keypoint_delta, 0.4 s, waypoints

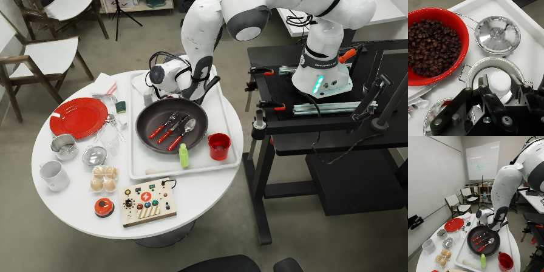R -87 1011 1095, 27 76 59, 91 0 -42, 37. Camera 1072, -1 78 63, 100 1 0

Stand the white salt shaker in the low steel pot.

R501499500528500486471500513
